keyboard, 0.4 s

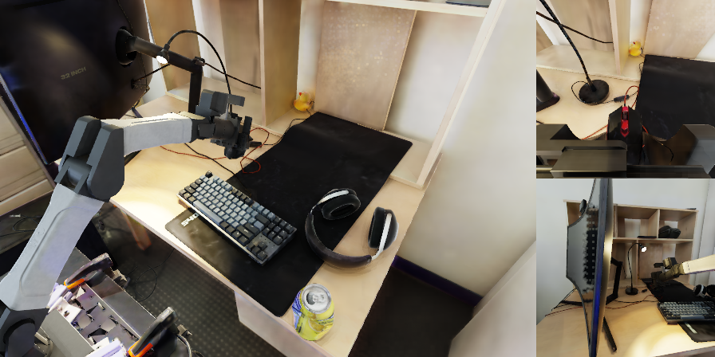R -109 522 783, 35 52 78, 91 1 -42, 66. Camera 621, -1 65 76, 100 2 0

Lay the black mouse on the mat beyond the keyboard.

> d65 f3 s51 e6 x21
